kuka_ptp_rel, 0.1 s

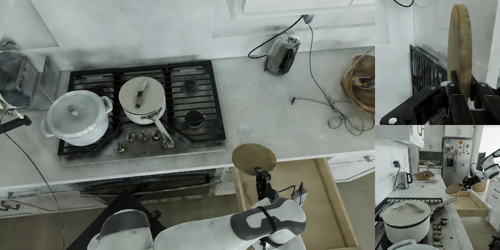R joints -18 6 -20 -124 75 111 144, 575 -176 134, 65 62 -43, -30 -31 -90, 12. Camera 195 -135 1050, 35 29 -89, 64 -77 0

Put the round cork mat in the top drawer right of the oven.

PTP_REL {A1 -0.50, A2 1.08, A3 -0.19, A4 1.21, A5 -0.08, A6 -0.69, A7 -0.04}
GRIP(0.0)
